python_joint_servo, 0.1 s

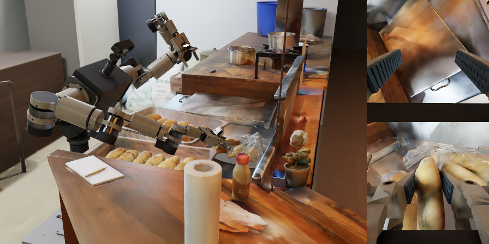R joints 18 96 144 13 20 35 -81, 702 -39 55, 50 75 -43, 74 -63 -23, 33. L joints -77 56 -38 -95 -104 133 -32, 357 462 295, 54 3 -84, -50 -79 -35, 76. Camera 1081 -1675 763, -32 88 -34, 94 34 0
right.servo_j([0.306, 1.673, 2.510, 0.224, 0.347, 0.615, -1.414])
right.gripper.move(0.033)
left.servo_j([-1.337, 0.980, -0.659, -1.656, -1.822, 2.320, -0.551])
left.gripper.move(0.076)

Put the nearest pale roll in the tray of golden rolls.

right.servo_j([0.304, 1.672, 2.525, 0.238, 0.340, 0.588, -1.417])
right.gripper.move(0.031)
